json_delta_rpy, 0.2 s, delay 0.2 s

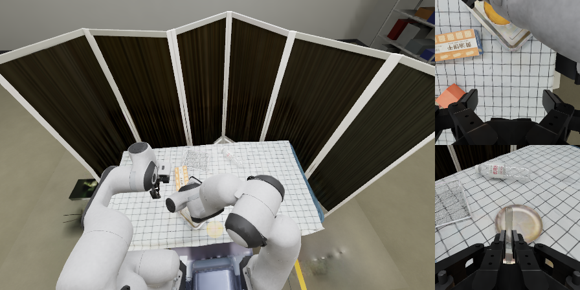R 430 29 142, 62 -47 -63, -61 -79 0, 8. L 333 255 312, -1 -1 -100, -100 -2 1, 85. Camera -95 -13 1155, 64 -3 -77, -4 -100 1

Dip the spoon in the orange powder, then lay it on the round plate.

{"right": {"position": {"x": 19.8, "y": -19.6, "z": -9.0}, "rotation": {"roll": 4.7, "pitch": 6.5, "yaw": 0.0}, "grip": 0.00}}
